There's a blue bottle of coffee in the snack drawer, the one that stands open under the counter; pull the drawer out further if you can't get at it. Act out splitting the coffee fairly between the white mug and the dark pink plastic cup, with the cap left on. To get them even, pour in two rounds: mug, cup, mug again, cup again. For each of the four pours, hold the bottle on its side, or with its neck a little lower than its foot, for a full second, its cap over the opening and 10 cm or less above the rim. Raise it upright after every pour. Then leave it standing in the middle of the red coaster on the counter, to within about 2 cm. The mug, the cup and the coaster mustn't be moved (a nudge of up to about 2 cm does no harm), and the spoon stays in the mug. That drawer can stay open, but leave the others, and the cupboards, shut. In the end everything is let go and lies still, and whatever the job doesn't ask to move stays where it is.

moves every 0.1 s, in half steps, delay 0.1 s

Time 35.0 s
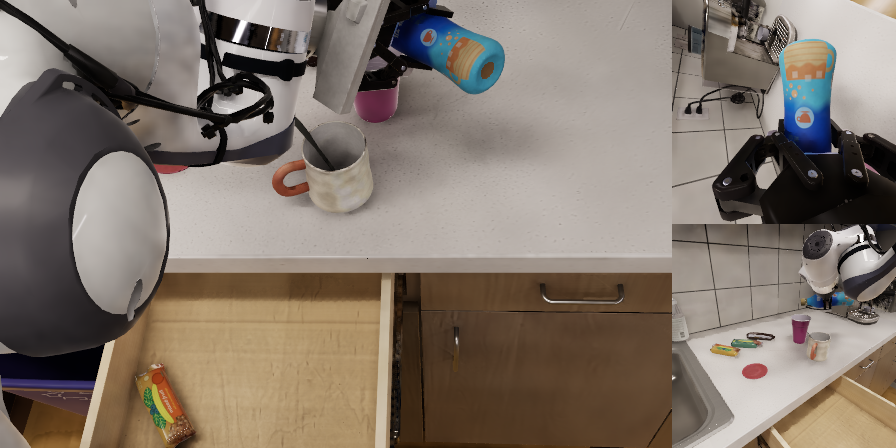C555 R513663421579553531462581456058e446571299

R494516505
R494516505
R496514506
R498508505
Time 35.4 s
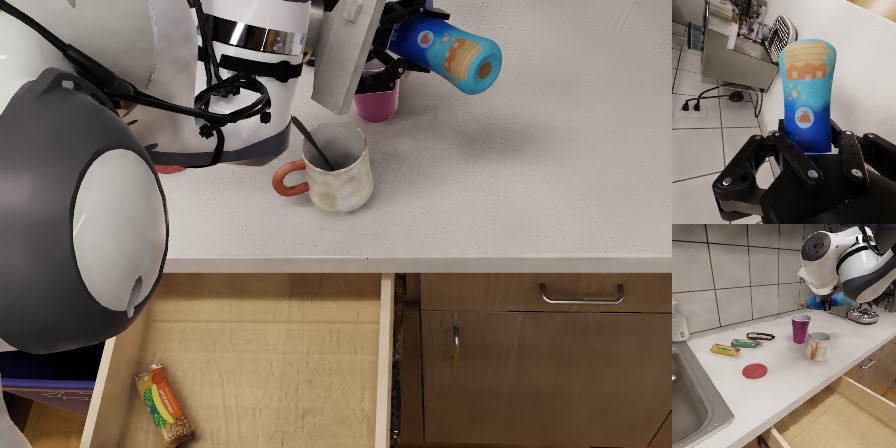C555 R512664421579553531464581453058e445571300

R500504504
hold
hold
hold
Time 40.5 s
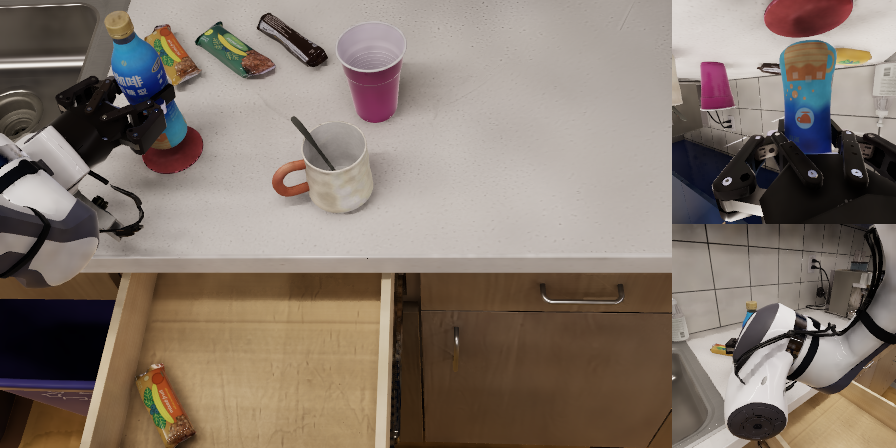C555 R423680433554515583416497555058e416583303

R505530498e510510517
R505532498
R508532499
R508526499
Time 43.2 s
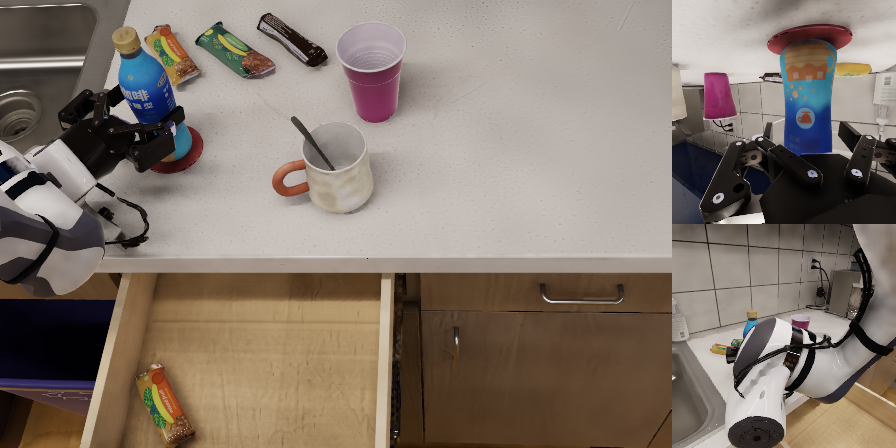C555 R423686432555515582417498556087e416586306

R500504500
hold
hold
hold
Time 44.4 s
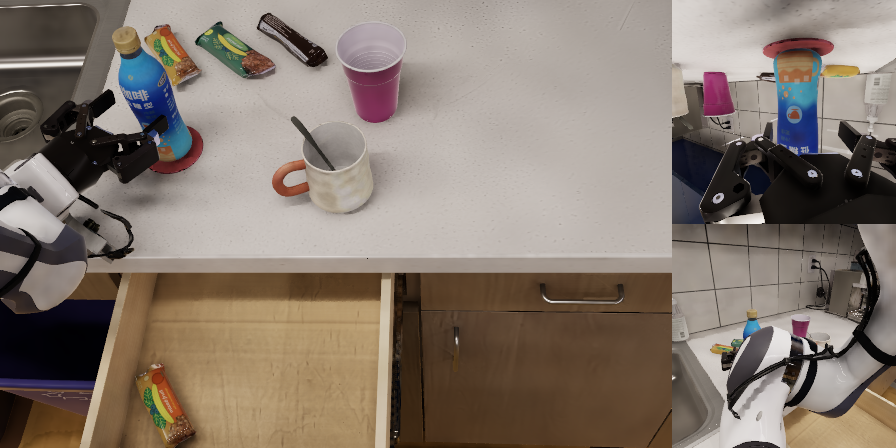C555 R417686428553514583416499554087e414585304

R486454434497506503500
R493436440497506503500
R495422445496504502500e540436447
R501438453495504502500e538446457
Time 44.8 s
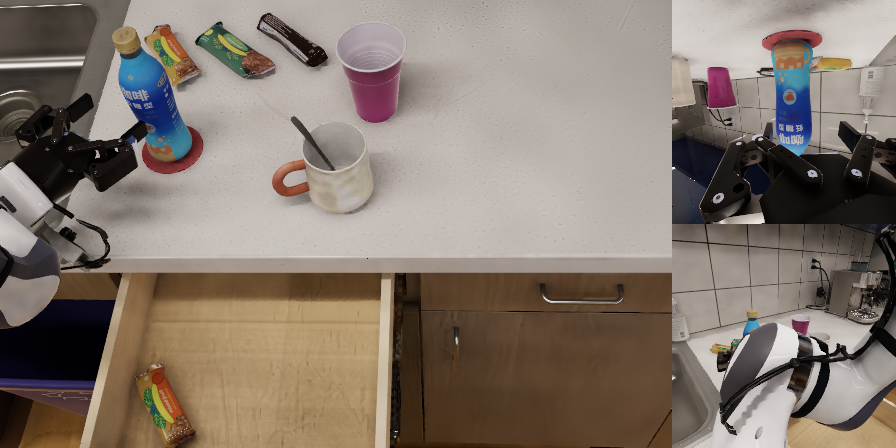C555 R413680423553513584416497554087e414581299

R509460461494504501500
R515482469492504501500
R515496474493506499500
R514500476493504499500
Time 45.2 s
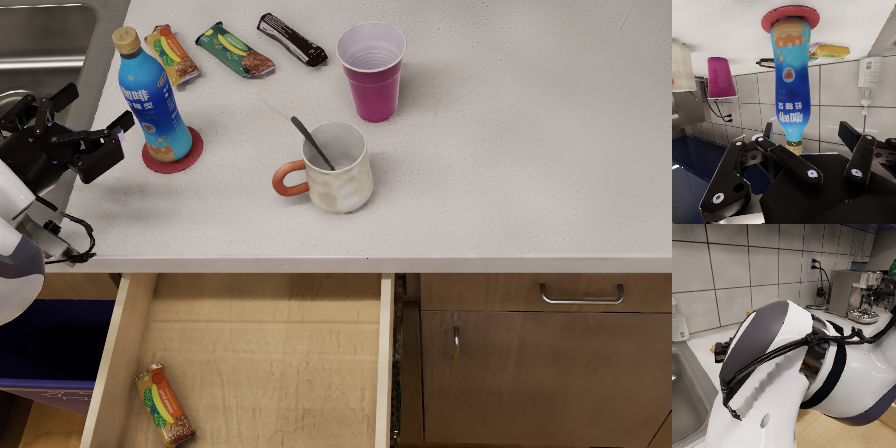C555 R412674420553513584416496554087e417576296

R510500478494504501500
R509496481496504500500
R505494487
R503494492
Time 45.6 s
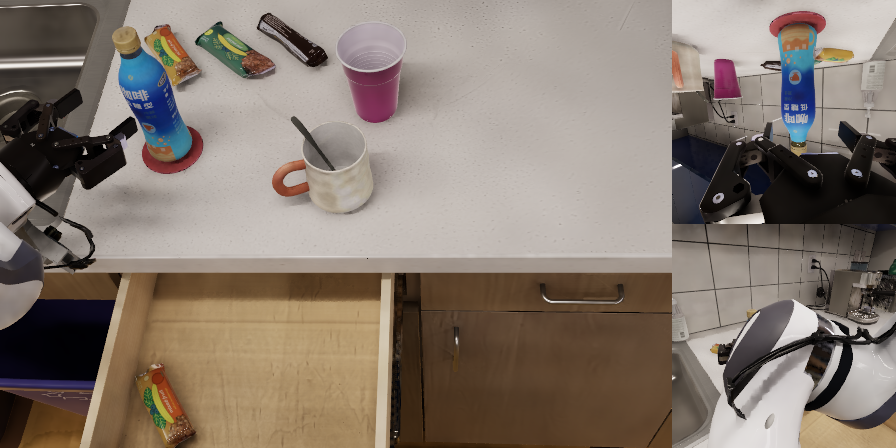C555 R413675418554515583417498555087e418575295

R501496497
hold
hold
hold
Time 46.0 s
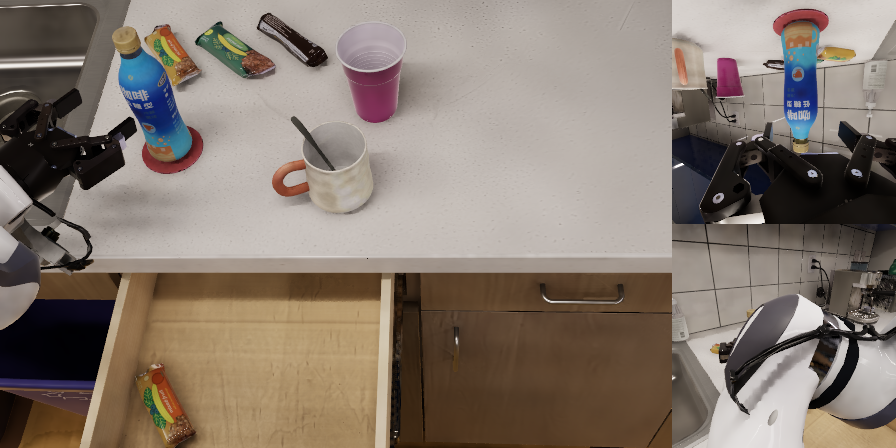C555 R414674417555516582417498556087e419574294

hold
hold
hold
hold
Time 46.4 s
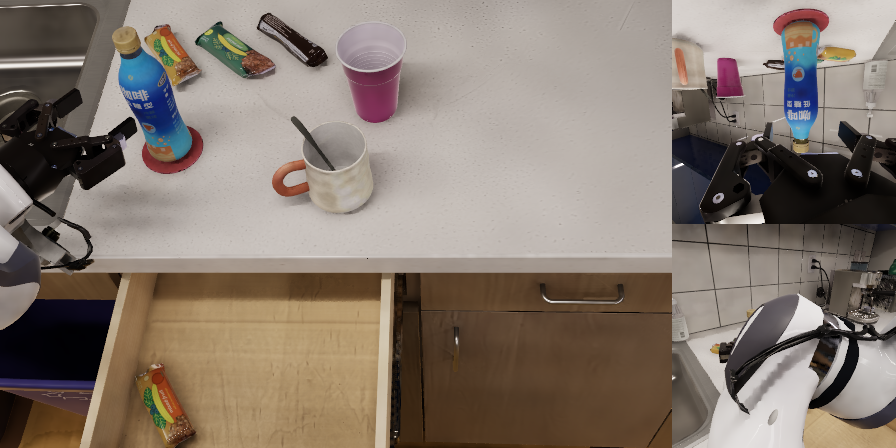C555 R414674417555516582417498556087e419574294

hold
hold
hold
hold
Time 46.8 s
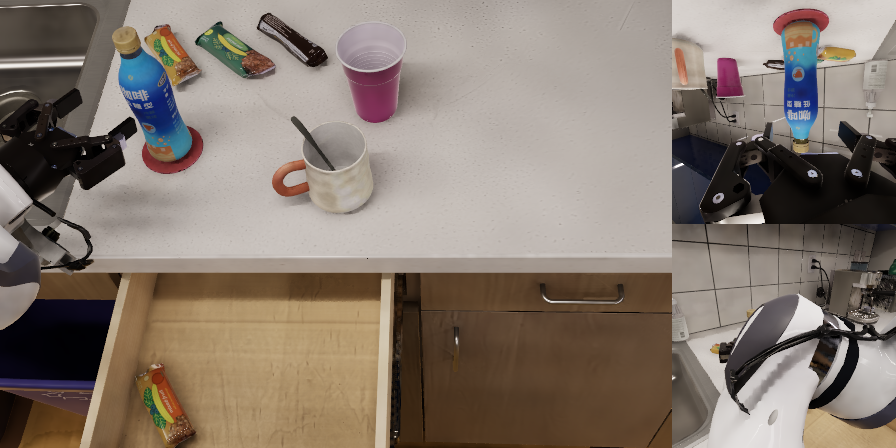C555 R414674417555516582417498556087e419574294

hold
hold
hold
hold
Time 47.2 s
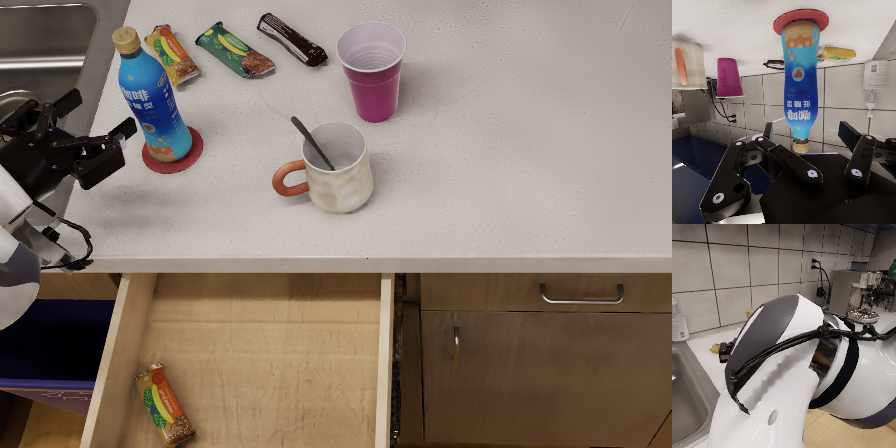C555 R414674417555516582417498556087e419574294

done
